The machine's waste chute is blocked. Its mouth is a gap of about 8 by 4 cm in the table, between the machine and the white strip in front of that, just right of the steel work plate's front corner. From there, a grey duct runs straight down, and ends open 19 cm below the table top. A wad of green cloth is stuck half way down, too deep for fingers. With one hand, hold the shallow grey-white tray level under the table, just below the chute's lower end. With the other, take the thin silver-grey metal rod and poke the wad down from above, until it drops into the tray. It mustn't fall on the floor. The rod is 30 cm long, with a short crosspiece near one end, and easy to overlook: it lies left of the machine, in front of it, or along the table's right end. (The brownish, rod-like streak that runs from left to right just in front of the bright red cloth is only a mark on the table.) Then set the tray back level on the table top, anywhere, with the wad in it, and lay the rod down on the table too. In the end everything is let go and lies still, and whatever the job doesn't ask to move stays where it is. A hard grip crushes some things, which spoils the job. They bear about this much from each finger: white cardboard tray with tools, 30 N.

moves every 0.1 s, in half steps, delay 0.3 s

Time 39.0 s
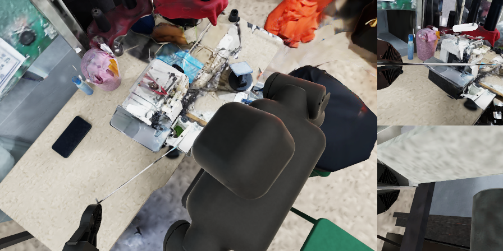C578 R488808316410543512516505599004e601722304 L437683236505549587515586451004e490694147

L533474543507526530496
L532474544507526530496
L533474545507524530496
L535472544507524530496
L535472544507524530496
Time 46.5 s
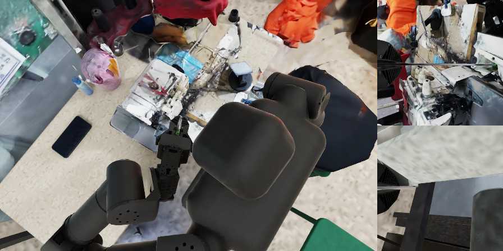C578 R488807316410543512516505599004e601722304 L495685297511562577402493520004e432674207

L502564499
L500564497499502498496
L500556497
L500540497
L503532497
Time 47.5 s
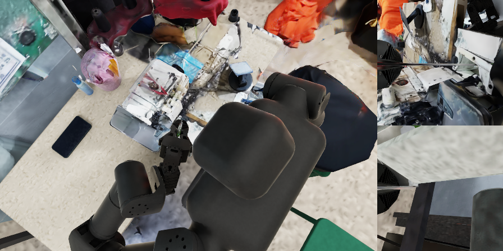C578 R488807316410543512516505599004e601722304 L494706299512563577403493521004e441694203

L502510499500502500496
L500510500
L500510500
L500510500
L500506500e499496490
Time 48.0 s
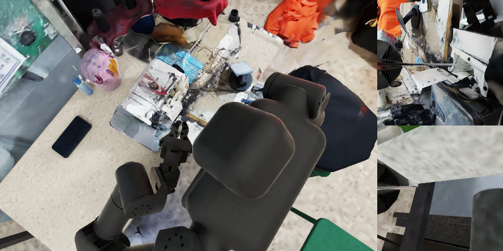C578 R488807316410543512516505599004e601722304 L494709299513563576403493522004e443697202

Le496492493
hold
hold
hold
L501510502
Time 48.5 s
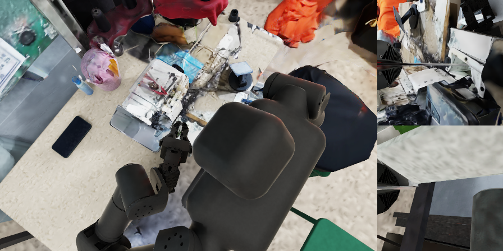C578 R488807316410543512516505599004e601722304 L494711299513563576403493522004e444698200

L501522502
L502530499500498497496
L502530499
L503528497e510506478
L503522497e503498482
L503518497
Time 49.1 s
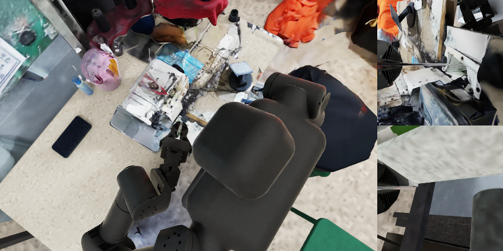C578 R488807316410543512516505599004e601722304 L494715299512563577403493521004e447701198

L502512499
L502510499
L502512499
L502514499500498500496
L503514497e498492486
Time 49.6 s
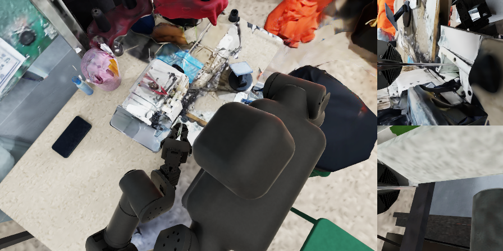C578 R488807316410543512516505599004e601722304 L494719300512562577402493521004e449702194

L503512497e494488487
L502506499
hold
hold
hold
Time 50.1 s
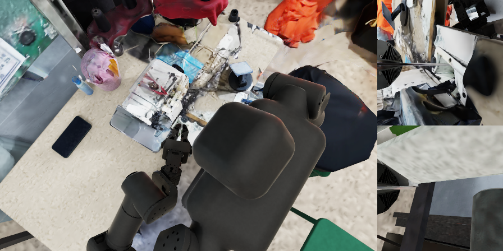C578 R488807316410543512516505599004e601722304 L494722299512562577402493520004e449702192

L502492499
L500484497500498500496
L498466501500496500496
L498452501500496500496
L495442504501496502496
L497438503
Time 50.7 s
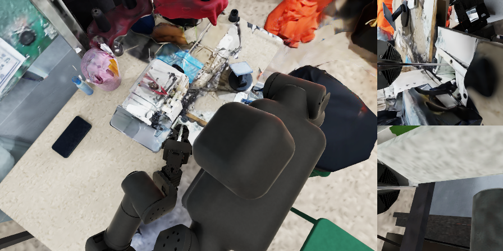C578 R488807316410543512516505599004e601722304 L495720299511563577402494519004e448700193

L494434505500502500496
L491432508500508500496
L485424510500516500496
L485420510499522498496
L480420514499522498496e474442538
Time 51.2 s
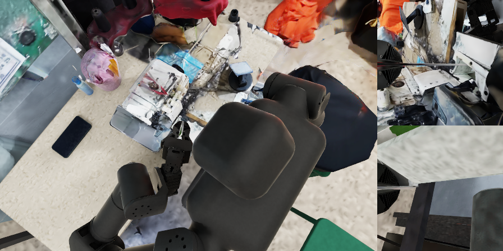C578 R488807316410543512516505599004e601722304 L495705298512564576402496520004e440691202

L483426511499520498496e481446537
L486444509500514500496
L490462506500510500496
L495482504
L495492504e497490497
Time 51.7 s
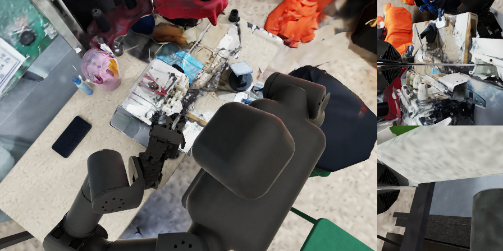C578 R488807316410543512516505599004e601722304 L493687300528565571408498538004e433677210

Le498492494
hold
hold
hold
L503510500501498502496
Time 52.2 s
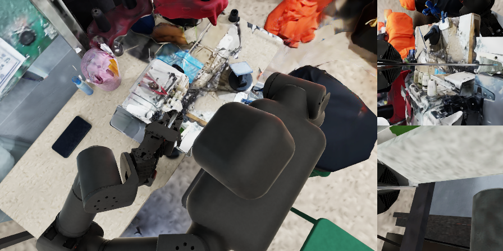C578 R488807316410543512516505599004e601722304 L492684300531565570409499541004e432674211

L504518502503496503496
L511534504504494502496
L514544507505492503496
L515554503504492505496e512534480
L514556501504492502496e515536477
L509558498500494500496
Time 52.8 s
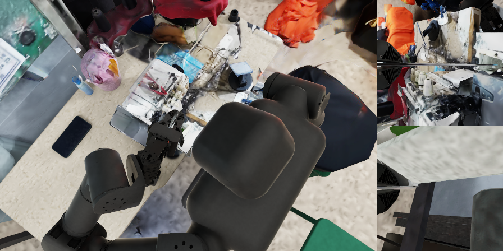C578 R488807316410543512516505599004e601722304 L493688302526563573407495537004e433678210

L507558496499496498496
L502558499499496498496
L503558497499494498496
L502556496499494498496
L505552496
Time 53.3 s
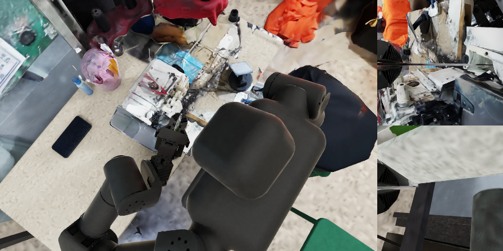C578 R488807316410543512516505599004e601722304 L494702303519562576405492531004e438688205

L503538497499498498496
L502528499500496497496e511508475
L500526497e505502475
L502526496
L503520497499498498496
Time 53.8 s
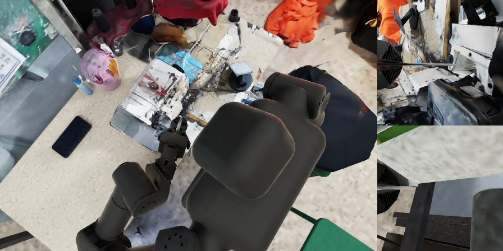C578 R488807316410543512516505599004e601722304 L494713303517561577404492527004e444698200

L503516497
L502510499
L502510499
L500512500500498500496
L502514499
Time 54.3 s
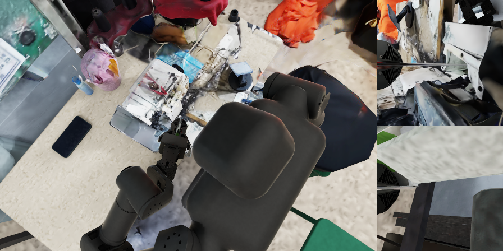C578 R488807316410543512516505599004e601722304 L493718303516561577403493525004e446699196

L503510500e498494494
L504506499e495492497
L500502500
hold
hold
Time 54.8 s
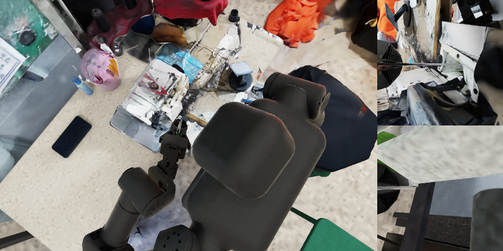C578 R488807316410543512516505599004e601722304 L494720303515561578403493524004e447700195

hold
L500482497
L502464496
L497428497501504502496
L496404495501506502496
L492384499503506503496
L495378497503506503496
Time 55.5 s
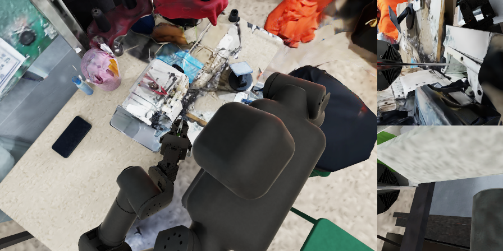C578 R488807316410543512516505599004e601722304 L495715302517562577403495525004e444696197

L493376498504506505496
L495376497504506505496
L492384494501504502496
L489390493502502499496e486418512
L476424484501496489496e496464480
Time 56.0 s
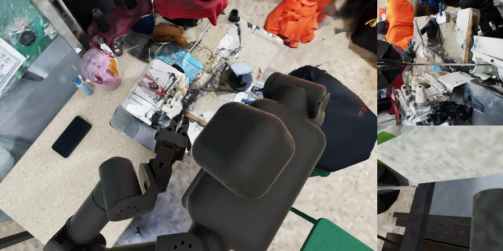C578 R488807316410543512516505599004e601722304 L496687299522562575405495532004e433675205

L467454473499490480496
L455484462495486473496
L450500459496482467496
L447510456493480464496
L450510456493482464496
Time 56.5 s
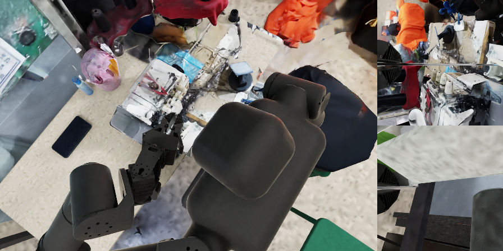C578 R488807316410543512516505599004e601722304 L491668294527561575405505530004e431662200

L449508454494482465496
L449510454493480464496
L447512456493480464496e549526428
L449512454493480464496e548522436
L453518456490478467496
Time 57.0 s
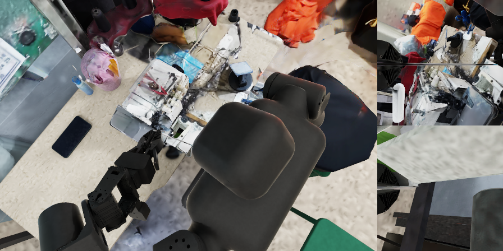C578 R488807316410543512516505599004e601722304 L478669282533555577408536514004e439670176

L455524456486476470496
L460530458481476474496
L460534458481474477496
L462536458479472478496
L464536460478472477496
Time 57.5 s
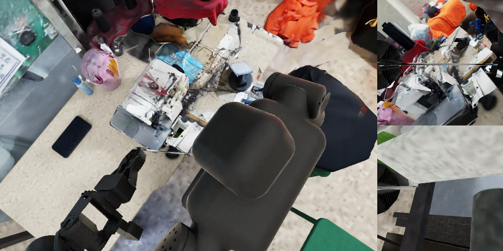C578 R488807316410543512516505599004e601722304 L467673271533553578421560493004e451673160

L464536460479474476496
L464536460481474477496
L465536459479472478496
L465534459479474478496
L465534459481474477496
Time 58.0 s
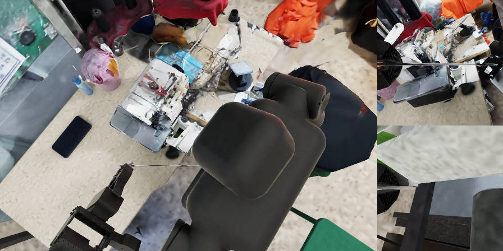C578 R488807316410543512516505599004e601722304 L457682260526562574439570463004e460675153

L465534459479472476496
L465534459481472477496
L465534459479474478496
L465534459479474478496
L465534459479474478496
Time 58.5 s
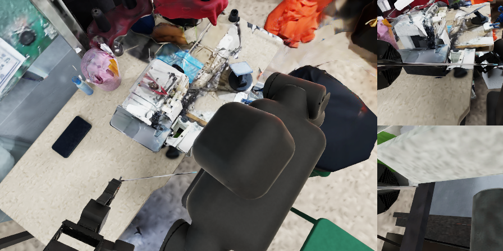C578 R488807316410543512516505599004e601722304 L448691250521571567465570437004e467678149

L465534459479474478496
L465534459479472478496
L467534457481472477496
L470534458481474477496e510480487
L471536459483472477496e512478487
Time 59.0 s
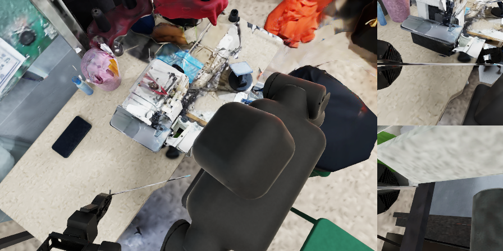C578 R488807316410543512516505599004e601722304 L439700239521580557495559419004e471678147

L475540458488472476496
L479544460489470475496
L482546460489470475496
L482546460491470474496
L482546460491470474496e512484490
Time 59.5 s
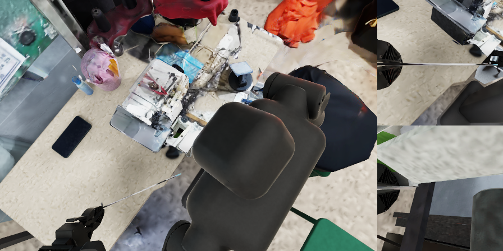C578 R488807316410543512516505599004e601722304 L431709229524583551527545415004e474676144

L483546462491470474496e507478489
L484546459488470473496
L484546459489470475496
L483546462491472474496
L483546462491470474496
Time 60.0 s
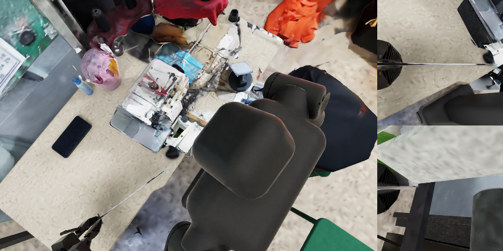C578 R488807316410543512516505599004e601722304 L426720219529581551557528423004e477675143

L483544462491470476496
L491526476496482485496e493482498
L494526484497490490496e489480499
L494530484494490490496
L496530483495488488496
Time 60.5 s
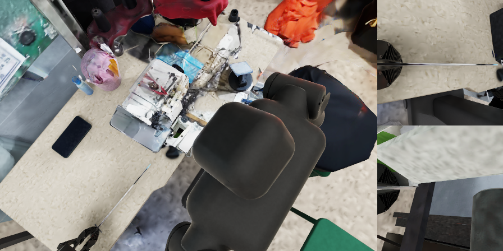C578 R488807316410543512516505599004e601722304 L422731210533579552579508439004e477674142

L498524491498494494496
L499522496
L500518497
L500516497
L499512498
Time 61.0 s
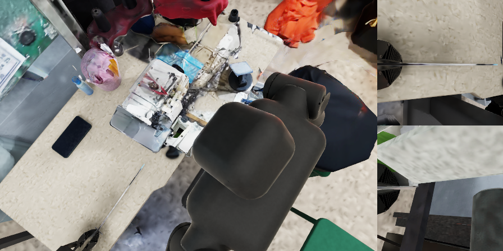C578 R488807316410543512516505599004e601722304 L420737207534578552583501445004e475671142

L500508500
L500508500
L500510500
L499510498
L499506498
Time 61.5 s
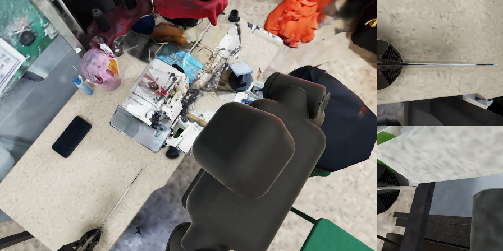C578 R488807316410543512516505599004e601722304 L420741207534578552583500445004e474671143

hold
hold
hold
L500498500502498499516
L500500500502498499516
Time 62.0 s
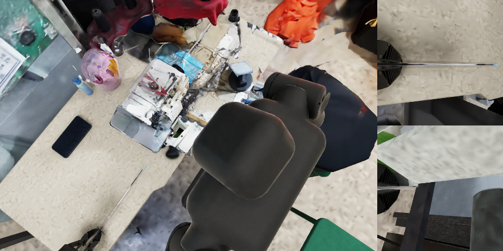C578 R488807316410543512516505599004e601722304 L420742207534578552583500445004e474671143

L500500500500500500514
L500500500500500500506
hold
hold
hold
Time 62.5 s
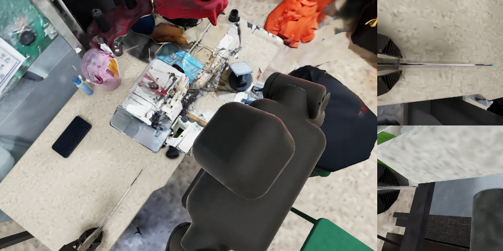C578 R488807316410543512516505599004e601722304 L420742207534578553584500445018e474671143

hold
L500484500
L500468500
L500446500500500500506
L500432500500500500506
L498440501501500502509
L500456503501500502507
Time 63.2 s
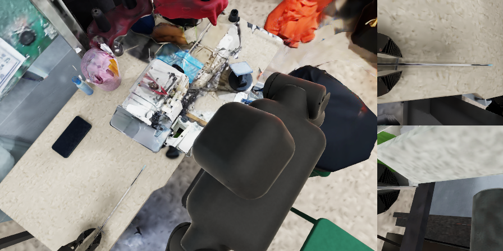C578 R488807316410543512516505599004e601722304 L420737207535578553584500445019e475671143

L503480500
L502494499
Le499490498
Le497490500
hold
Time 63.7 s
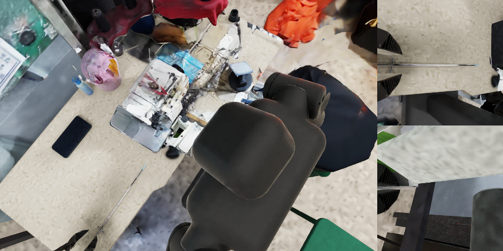C578 R488807316410543512516505599004e601722304 L420726207534578553584501445029e477671141

hold
hold
R538506523503518500496e513494481
R639516569512552495496e543474440
R741526585517574486496e569452411
R735524558511562483496e560452426
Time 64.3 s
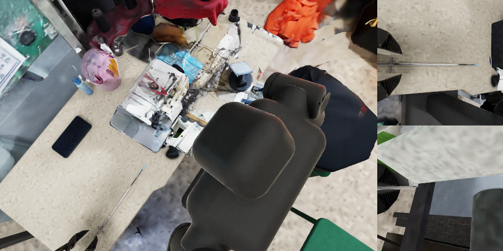C578 R489807317410542515518505598004e602721303 L420726207534578553584501445029e477670141

R619510520505528490496e529474466
R524500503502506499496
R496498501
hold
hold
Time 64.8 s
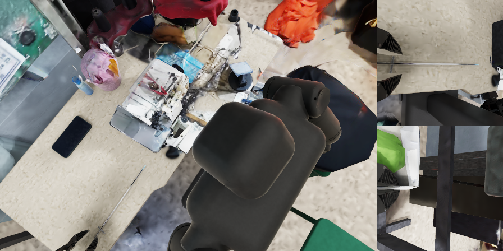C578 R528810331428545553556493582004e612713290 L420727207534578553584500445029e477670141

R503498500e503498497
R516492494e512490495
R534484484497502500496e525478489
R555476475496504501496e538466483
R571464472494504502496e546456480
R584454469494504502496e553442476
R592442467494504502496e557430475
R598430464493506504496e560418475
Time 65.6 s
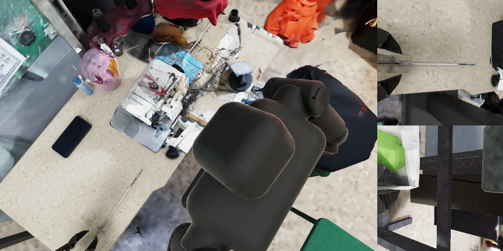C578 R535806327428544554558495581004e617709287 L420726207534578553584500445029e477670141

R602416466493506504496e562404477
R601404465494506502496e559392479
R599392469494506502496e552382485
R593382474494506502496e545374488
R585374480494504502496e536368496
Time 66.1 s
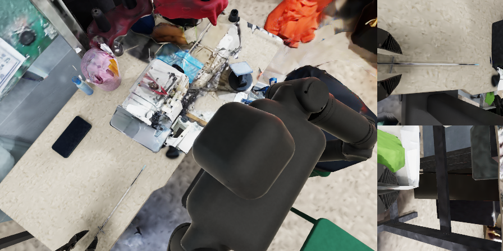C578 R558788319429545555562502579004e631689281 L420726207534578553584500445029e477670141

R574368485494504502496e527364504
R563364491494506502496e515364511
R550364497495504504496e504366517
R538366502497504503496e494370524
R528370508496504501496e485374529
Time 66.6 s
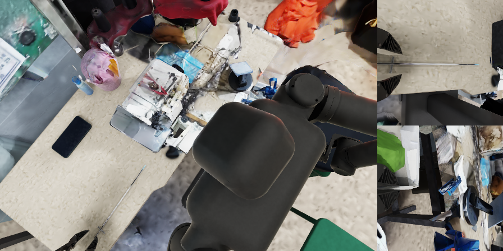C578 R579756314431545556566508575004e640657280 L420726207534578553584500445029e477670141

R516376513494504502496e477382535
R507386515e471394537
R500398518497502503496e468408537
R495410519497504503496e467420538
R491422518e466432537
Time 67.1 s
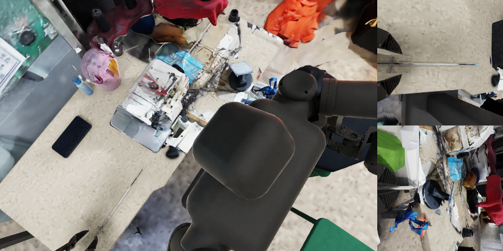C578 R586723316431545557568512572004e638627286 L420726207534578553584500445029e477670141

R491436518498502501496e467444533
R491450518498502501496e474456528
R492464512e480468522
R495478507497502500496e486480514
R498492501e494492505
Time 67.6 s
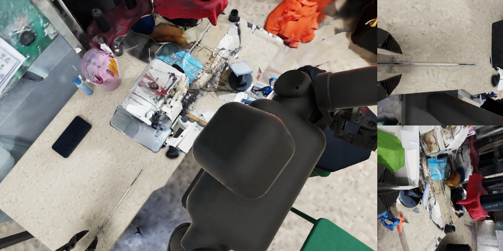C578 R585703321432544558570515570004e630609294 L420726207534578553584500445029e477670141

hold
hold
hold
hold
R497502500e502504499
